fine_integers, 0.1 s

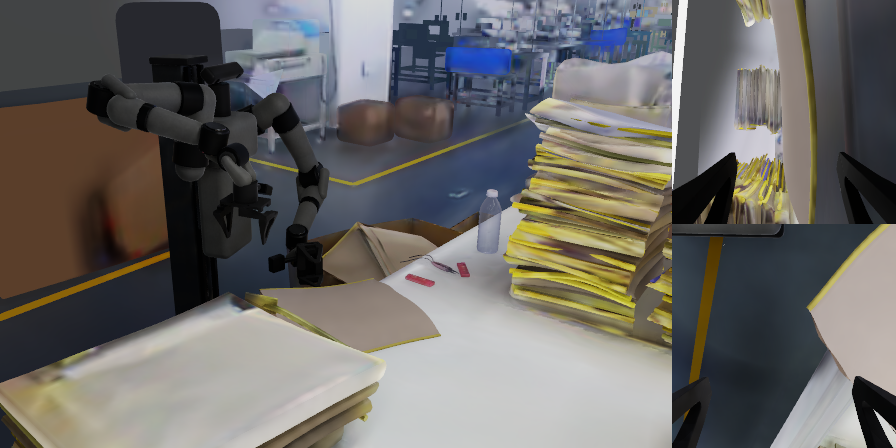R 236 -359 174, -5 2 -100, 100 1 -5, 89. L 347 -193 25, 58 -82 0, 1 0 -100, 64. Camera 896 -1604 713, -31 89 -34, 94 33 0
23636,-35923,17406,-21723,-22009,316,8930,34707,-19326,2497,-5872,18669,-18723,6362

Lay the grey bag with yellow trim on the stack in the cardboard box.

23642,-35922,17404,-21725,-22009,314,8913,35807,-20440,2039,-5808,18695,-18746,6436
